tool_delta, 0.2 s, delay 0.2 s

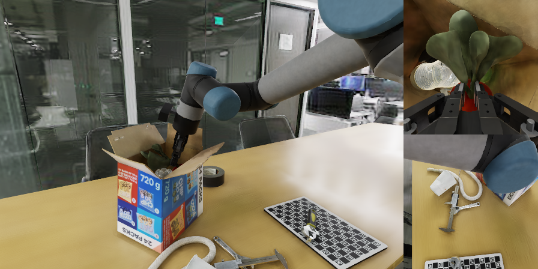R -85 279 700, -31 94 14, 4 -14 99, 13. Camera 492, 0 27 96, 100 0 0

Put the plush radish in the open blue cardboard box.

R492498512501499500487
